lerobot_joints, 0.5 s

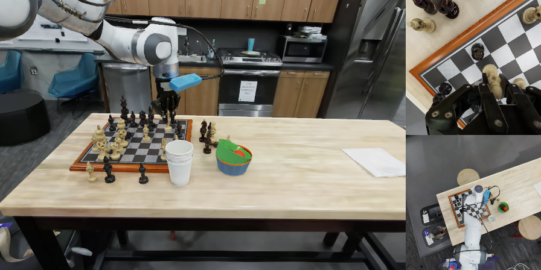R joints -14 27 -1 -90 2 118 -83, 665 -176 94, 0 0 -100, -92 39 0, 24. Camera -68 -456 467, 85 16 -49, 21 -98 3
{"j1.pos": -14.4, "j2.pos": 26.8, "j3.pos": -0.7, "j4.pos": -90.0, "j5.pos": 1.5, "j6.pos": 118.4, "j7.pos": -83.5, "grip.pos": 27}

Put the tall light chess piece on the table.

{"j1.pos": -15.1, "j2.pos": 12.5, "j3.pos": -0.8, "j4.pos": -110.8, "j5.pos": 1.3, "j6.pos": 124.9, "j7.pos": -84.4, "grip.pos": 0}
